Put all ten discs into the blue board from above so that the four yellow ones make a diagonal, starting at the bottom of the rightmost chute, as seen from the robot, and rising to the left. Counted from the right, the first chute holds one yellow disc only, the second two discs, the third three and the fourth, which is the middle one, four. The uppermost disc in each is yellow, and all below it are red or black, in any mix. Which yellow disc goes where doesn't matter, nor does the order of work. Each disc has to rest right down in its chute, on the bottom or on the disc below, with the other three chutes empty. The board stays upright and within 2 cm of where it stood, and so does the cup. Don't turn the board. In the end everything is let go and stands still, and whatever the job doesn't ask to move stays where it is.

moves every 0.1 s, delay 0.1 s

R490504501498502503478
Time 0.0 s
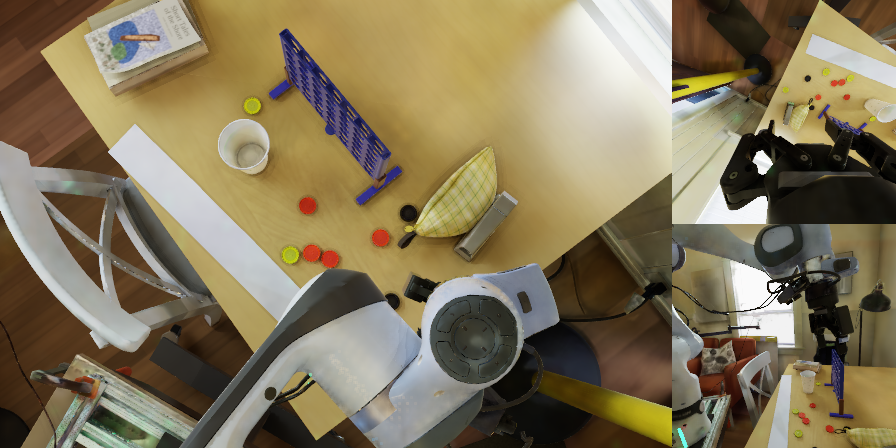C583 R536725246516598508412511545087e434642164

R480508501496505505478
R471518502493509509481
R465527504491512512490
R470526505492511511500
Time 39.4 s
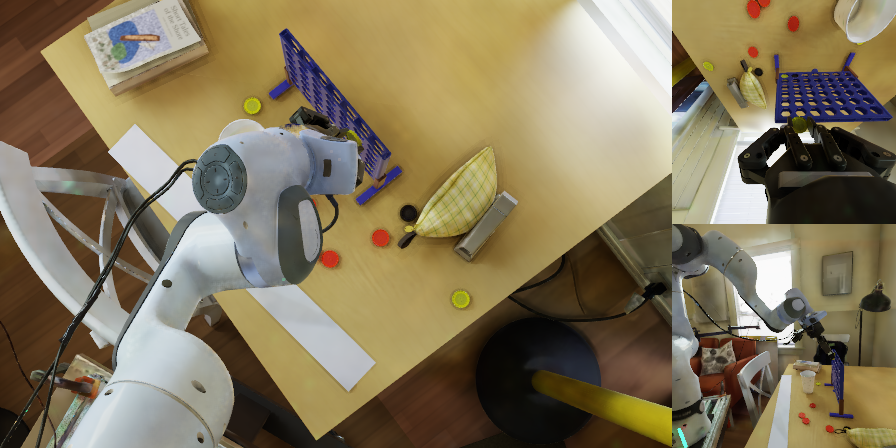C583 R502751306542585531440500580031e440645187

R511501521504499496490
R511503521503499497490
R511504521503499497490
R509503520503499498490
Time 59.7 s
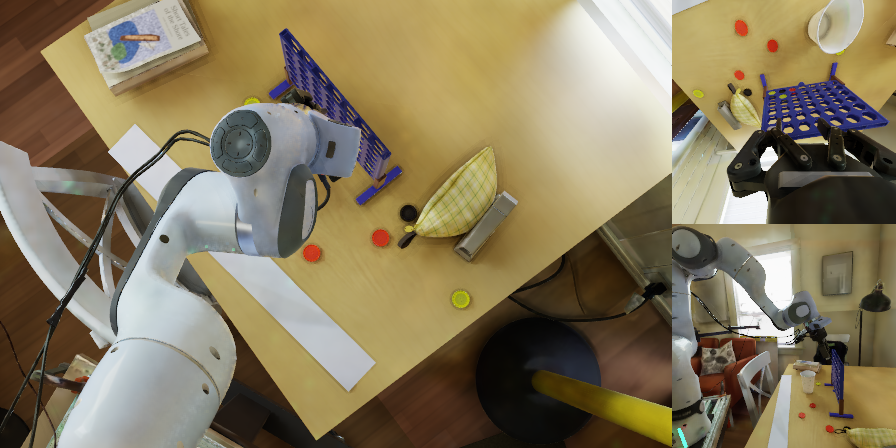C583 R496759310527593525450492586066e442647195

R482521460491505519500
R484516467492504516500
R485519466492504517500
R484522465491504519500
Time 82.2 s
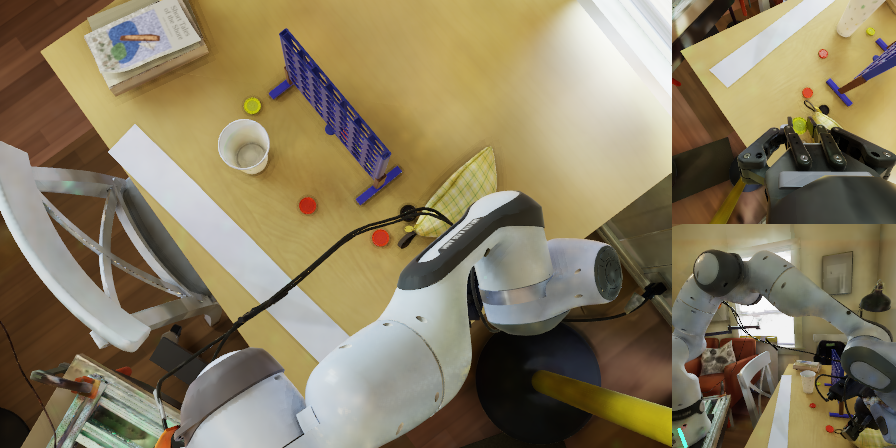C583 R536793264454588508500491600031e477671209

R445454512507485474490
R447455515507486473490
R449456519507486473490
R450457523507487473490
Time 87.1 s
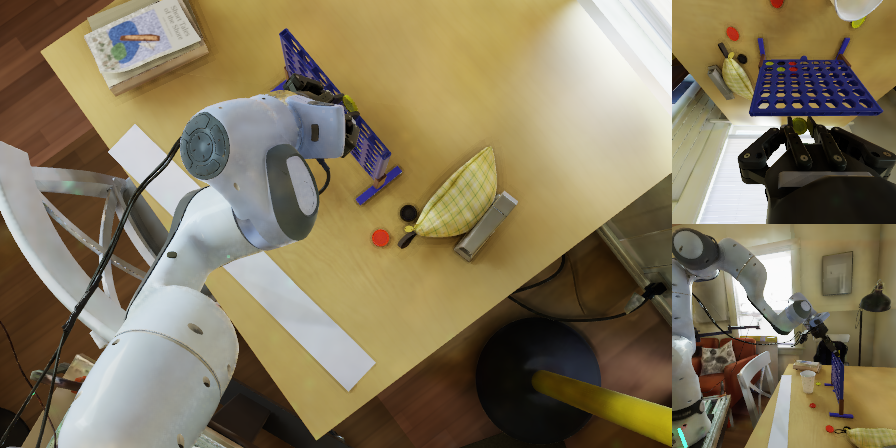C583 R501752320546582535439500579031e442648197

hold
R500503500
R500506500
R500507500
R500506501
R501507502
R501507503
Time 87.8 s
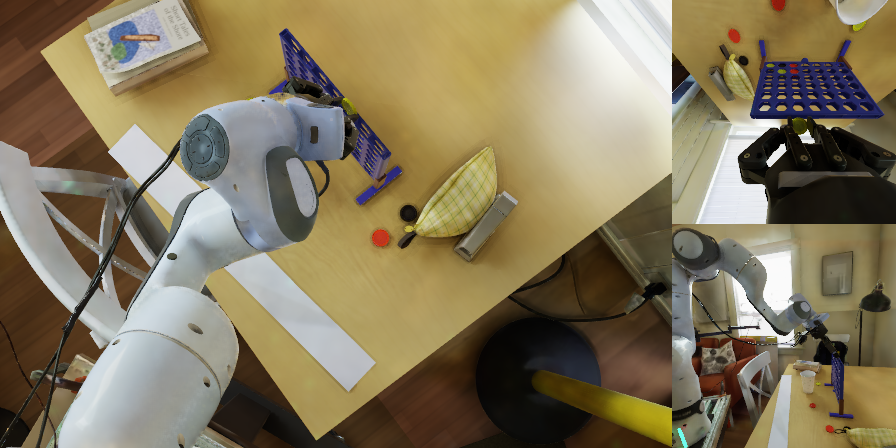C583 R501753319546582534439501579031e442648197

R501508504
R501509505
R501508505
R501507506
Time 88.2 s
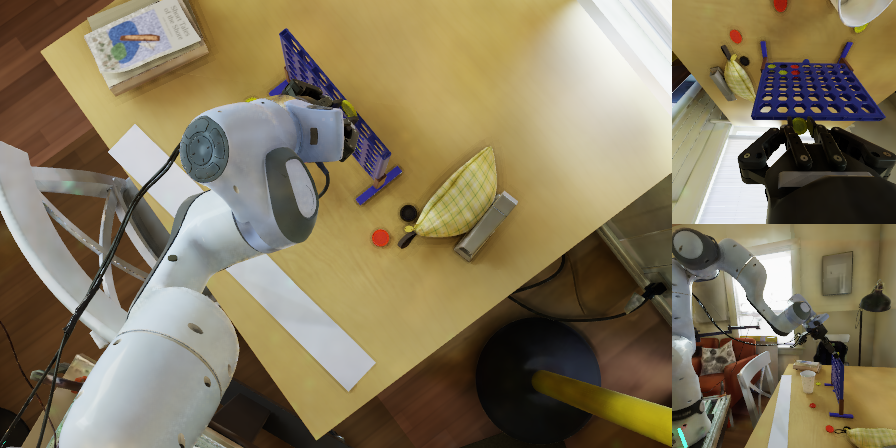C583 R500754318546582534438502579031e442648197

R502507506
R502506507
R501506507
R501506506
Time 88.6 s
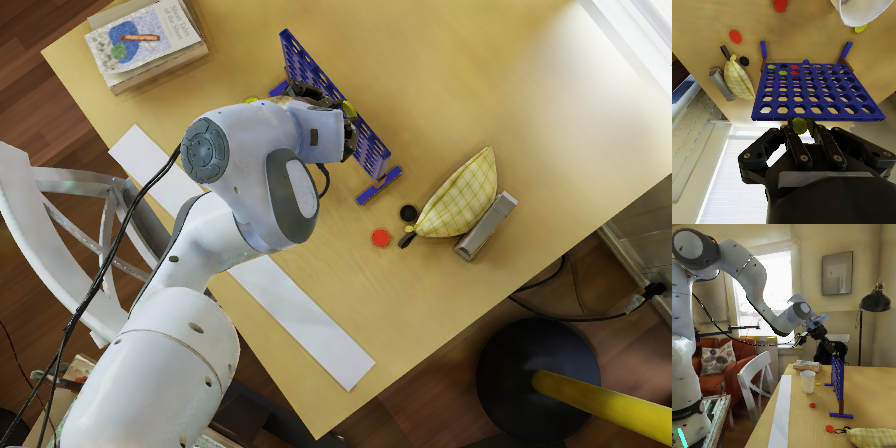C583 R501754318546582534438501579031e442648197

R501506505
R501505505
R500505503
R500505502
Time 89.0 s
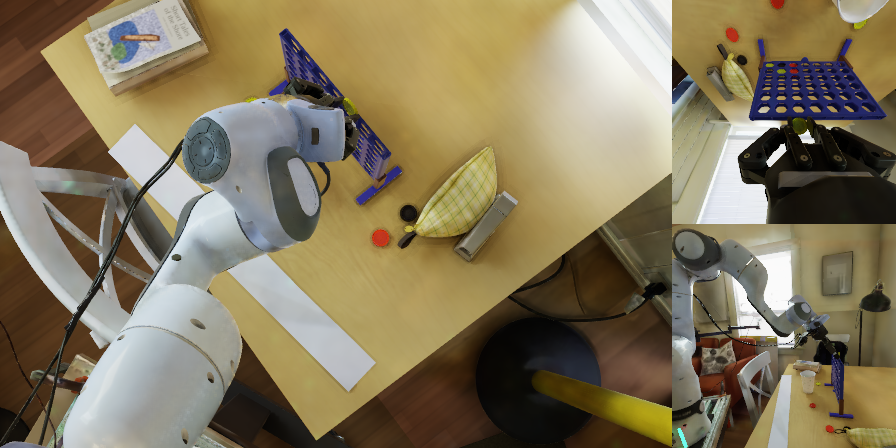C583 R501755319546582535439501579031e443648198

hold
hold
hold
hold
R500499499500500500517
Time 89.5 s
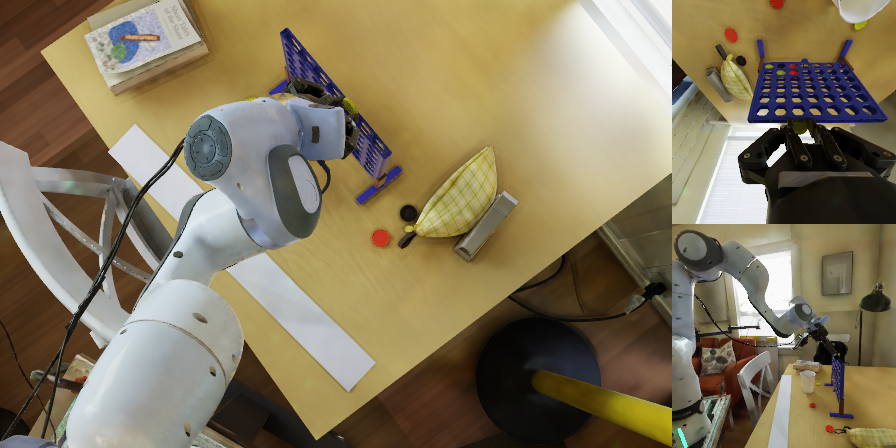C583 R501755320546582535439501579031e443649199

R500499499500500500517
R500500499500500500517
R500499499500500500508
R496495496500503503519
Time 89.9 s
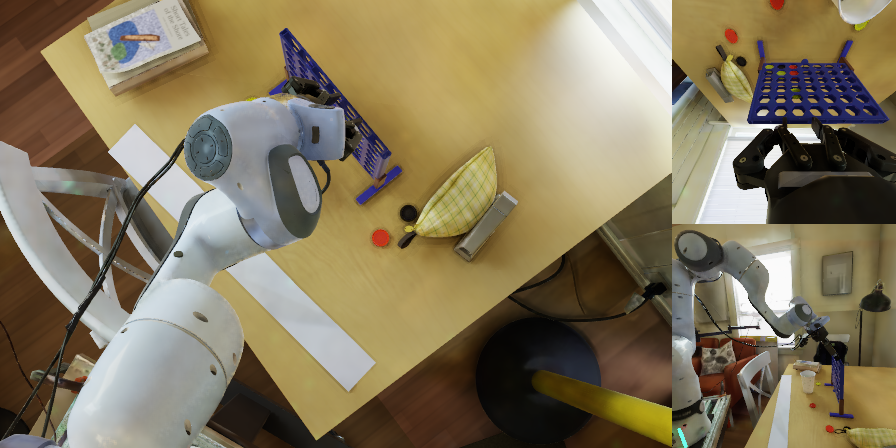C583 R501756320546582535439501579047e443649199

R492493492500505507519
R486496485499509513516
R480498477498511517507
R477505470496512520500
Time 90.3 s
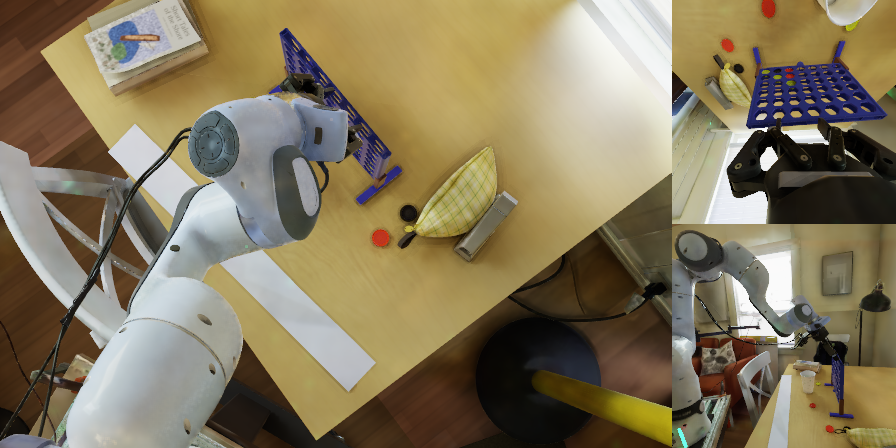C583 R499757320541585533444495583066e443649199

R477511464495513521500
R479517462495513522500
R480520463496513523500
R482523465496512523500
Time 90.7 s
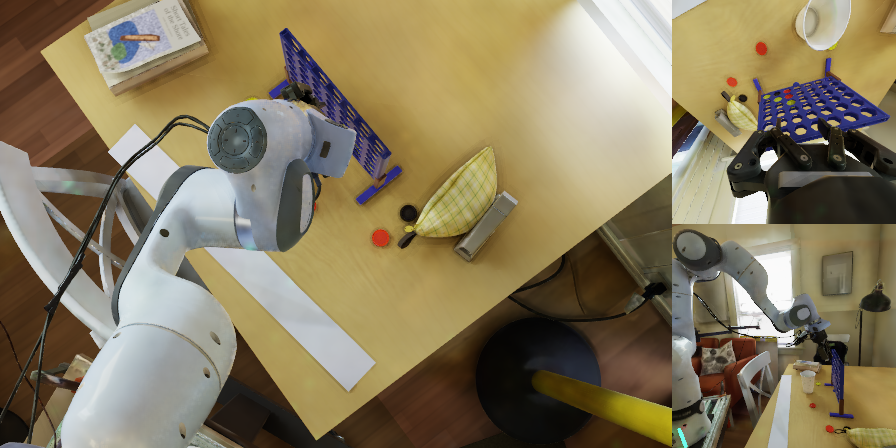C583 R494762314527593527460486590066e442648198

R482524467496512523500
R483526471496512523500
R483528474497512524500
R484531477497512524500
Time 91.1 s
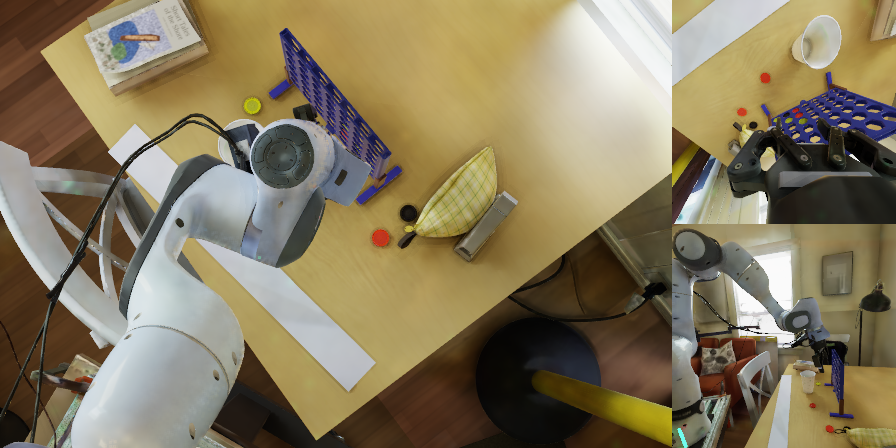C583 R490771306509597522478480596066e444649198

R484532479497512524500
R485533482497512524500
R485532484498512524500
R485531487499512525500
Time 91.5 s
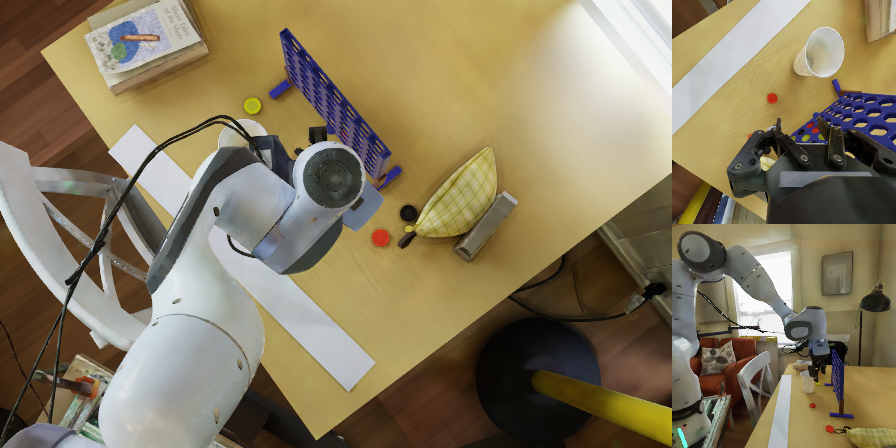C583 R488781300490598520497480598066e447651201

R486530490499512525500
R487530492499512525500
R488530495500512526500
R488530497501512526500
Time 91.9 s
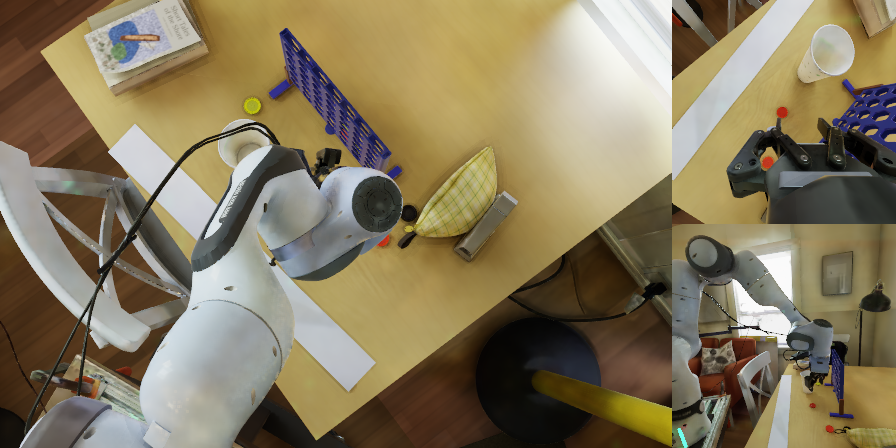C583 R485793294472594520517484597066e453655206

R488530499501512526500
R489530500501513526500
R490528503502513525500
R491517506503509519500
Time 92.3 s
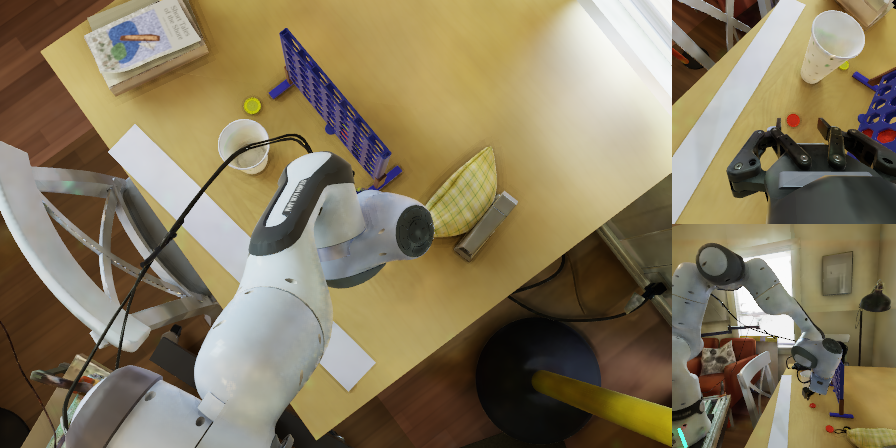C583 R483804291455586524534492594066e462661211

R492514508503507517500
R492509509503506515500
R491506510504506515500
R492502510504505512500
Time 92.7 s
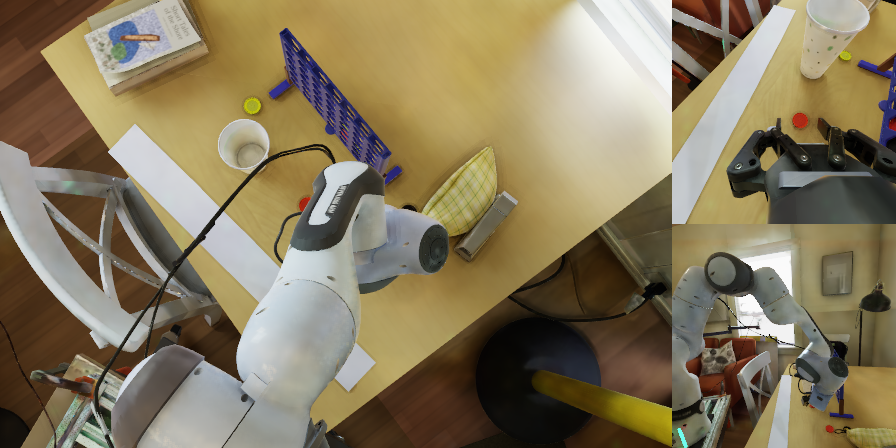C583 R482812290446579527543498590066e468668214

R493500509504504510500
R494498509504503508500
R493497510504502508500
R493497509505502508500
